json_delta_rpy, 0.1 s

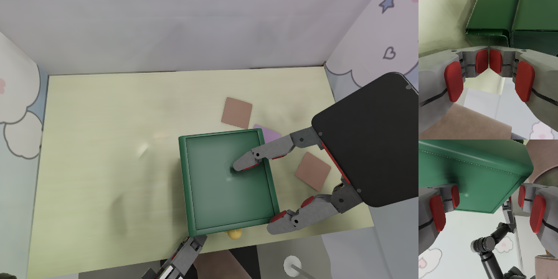R 274 -36 246, -26 61 -75, -94 -33 6, 106. L 188 67 46, 58 -71 -40, 25 -31 92, 9. Camera 285 102 629, 26 -14 -95, -11 -99 12

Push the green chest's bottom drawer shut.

{"left": {"position": {"x": 1.5, "y": 0.1, "z": 0.0}, "rotation": {"roll": 0.1, "pitch": 0.2, "yaw": 0.1}, "grip": 0.08}}
